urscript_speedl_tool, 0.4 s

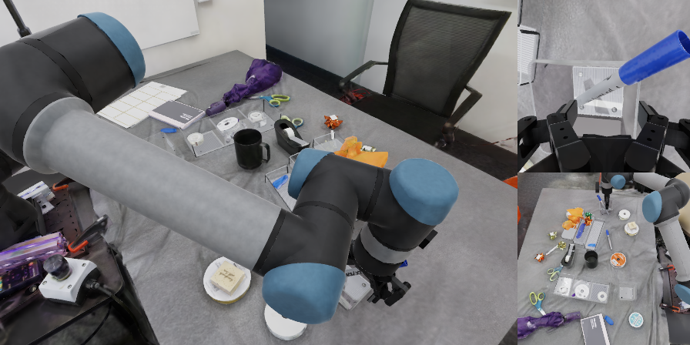R 156 548 278, -9 99 10, 64 13 -76, 67. Camera 604, -4 68 74, 100 6 0

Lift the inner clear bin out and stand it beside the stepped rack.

speedl(in_tool([0.000, 0.016, 0.003, 0.00, 0.01, 0.00]), a=5)
rq_move(121)
